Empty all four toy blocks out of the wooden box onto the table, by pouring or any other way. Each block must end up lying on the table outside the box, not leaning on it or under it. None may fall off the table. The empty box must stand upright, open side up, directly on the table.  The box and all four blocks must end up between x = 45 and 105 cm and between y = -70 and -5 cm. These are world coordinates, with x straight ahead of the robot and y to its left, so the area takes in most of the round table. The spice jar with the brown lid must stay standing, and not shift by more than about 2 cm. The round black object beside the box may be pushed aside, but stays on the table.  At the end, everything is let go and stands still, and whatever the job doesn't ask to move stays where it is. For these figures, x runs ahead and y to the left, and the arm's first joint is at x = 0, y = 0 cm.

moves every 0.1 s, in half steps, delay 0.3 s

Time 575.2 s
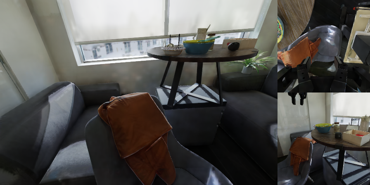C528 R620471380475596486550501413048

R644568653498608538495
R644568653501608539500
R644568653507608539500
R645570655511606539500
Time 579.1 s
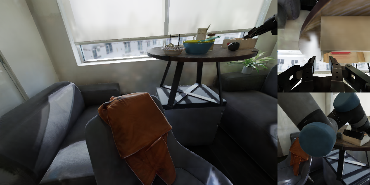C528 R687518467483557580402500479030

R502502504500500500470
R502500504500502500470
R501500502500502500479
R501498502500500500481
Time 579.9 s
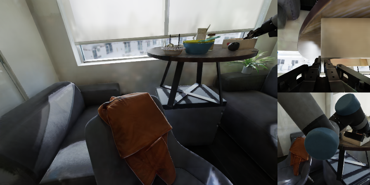C528 R687521469483558580402500480006

R500466500
R500450500
R500454500
R500464500
R499476498
R499484498
R499490498
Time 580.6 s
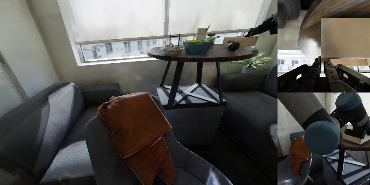C528 R687517469483558580402500480006

R499496498
hold
hold
hold
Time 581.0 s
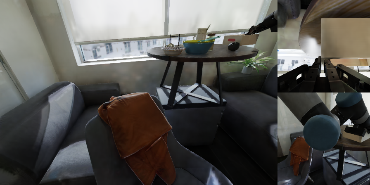C528 R687514469483558580402500480006

hold
R503500501495496503495
R506496504488490503495
R511488508471478505495
R517478512454464506495
R516472515439452502495
R511466515428442498495
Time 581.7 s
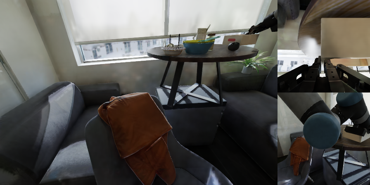C528 R687514469481559578402499478006

R498466514425434491495
R483466515422426483495
R464470517422420475495
R449474517423416467495
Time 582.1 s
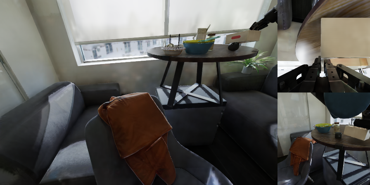C528 R689513471469574560407491463006

R431482521429414456495
R419488525436414448495
R406496535448416440495
R399504543459418435495
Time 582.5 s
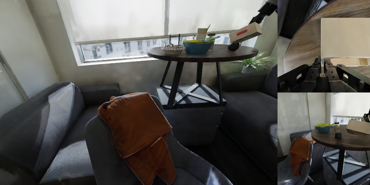C528 R686510474464590525420485442006

R388512554471420428495
R382518564480422423495
R378526570490426421495
R375530573496430420495
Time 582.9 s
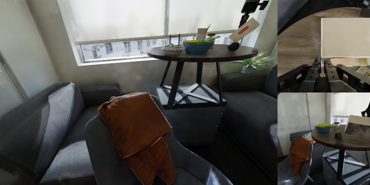C528 R677508477480598496438484423006

R381526571502438424495
R388522568506444429495
R403518556510454436495
R415518549510460440495
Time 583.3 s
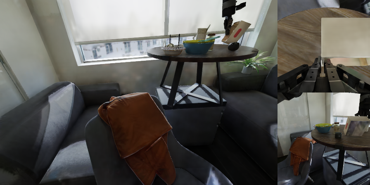C528 R664511485515598487462494408006

R427516538510470445495
R437512530509476447495
R450512521505486449495
R459512512501492449495
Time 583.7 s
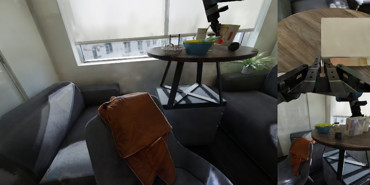C528 R650512493547588498486506401006

R468512508498498448495
R476512505498502448495
R481510502498504448495
R486510502498504448495
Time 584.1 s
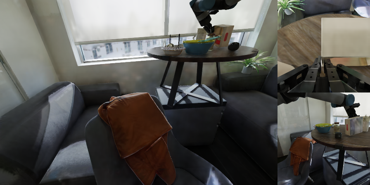C528 R643513496565576505495510401006

R494508501500506447495
R500508500502506446495
R515504500504508447495
R530502497507508448495
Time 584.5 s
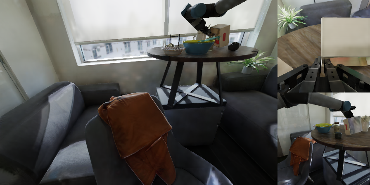C528 R641514497579561503496510401006

R546496494511508453495
R560490492515508460495
R563472493512506470495
R565456492510506480495
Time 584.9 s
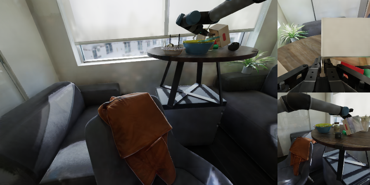C528 R642514497590544501495512401006

R560430492508504494495
R555406494505502506495
R546408494503500512495
R538418496502500514495
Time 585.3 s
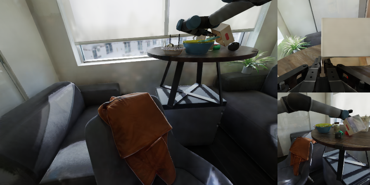C528 R648512496596530501495519402006

R531442496502500510495
R525464497502500508495
R523478498
R521488497
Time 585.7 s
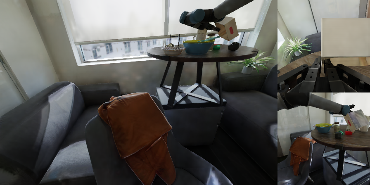C528 R651502495594533502495520402006

R521492497
R519494498
R519496498
R515498500
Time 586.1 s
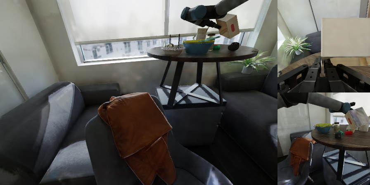C528 R652499495594535503495521402006

R509498500
hold
hold
R496500500
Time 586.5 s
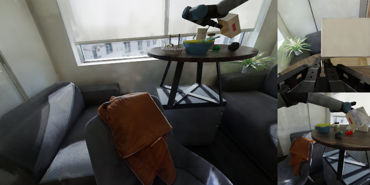C528 R654498495593536502494521402006

R496502500
R496502500
R496502500
R496502500
R496502500
R496502500
R496502500
R496502500
R496502500
R496500502
R496500502
R496500502
R496500502
R501498502499498507495
R505494502499498516495
R518496501496494539495
R533496500496490562495
R549500497496488586495
